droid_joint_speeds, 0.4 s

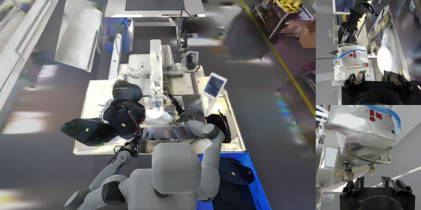R joints 10 65 -107 52 13 -5 71, 743 -99 240, 79 53 32, -38 0 92, 44. L joints 76 -40 -11 -135 58 19 32, 431 124 217, 82 -39 -42, -38 18 -91, 44. Camera -83 27 1441, 52 -2 -86, -2 -100 1

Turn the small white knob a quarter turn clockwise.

[0.01, 0.07, 0.02, -0.07, 0.03, 0.02, -0.09, 0.51, 0.00, 0.00, 0.00, 0.00, 0.00, 0.00, 0.00, 0.50]
